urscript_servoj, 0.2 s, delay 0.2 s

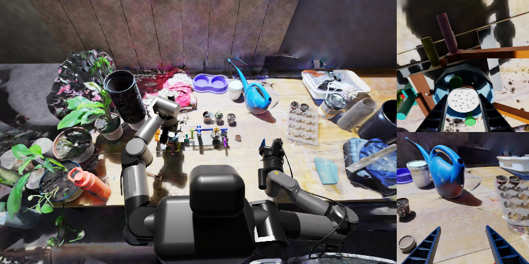R joints 14 -82 9 -142 17 61 3, 424 -379 170, 93 -21 -31, -21 -98 3, 59. L joints -91 34 -64 -42 85 90 -103, 526 159 99, 1 0 -100, 25 97 0, 39. Camera -89 27 1154, 51 -2 -86, -3 -100 1
servoj([0.2524, -1.4374, 0.1528, -2.4795, 0.2909, 1.0660, 0.0579]) # right
rq_move(106) # right
servoj([-1.5897, 0.5914, -1.1158, -0.7245, 1.4813, 1.5736, -1.7983]) # left
rq_move(156) # left

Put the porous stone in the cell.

rq_move(107) # right
servoj([-1.5807, 0.5915, -1.1181, -0.7330, 1.4775, 1.5651, -1.8005]) # left
rq_move(255) # left
